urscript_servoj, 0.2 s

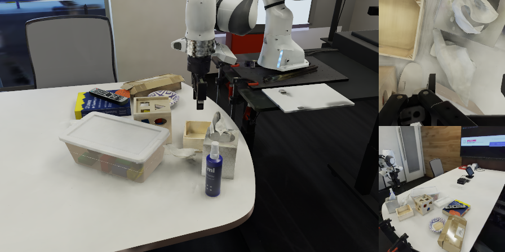R joints 37 26 3 -119 -2 146 47, 455 380 250, 0 1 -100, 12 99 1, 72. Camera 746 1370 786, -22 -83 -52, -97 25 1
servoj([0.6416, 0.4605, 0.0485, -2.0774, -0.0427, 2.5485, 0.8146])
rq_move(47)

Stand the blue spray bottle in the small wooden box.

servoj([0.7546, 0.6235, 0.0583, -1.7992, -0.0639, 2.4218, 0.9568])
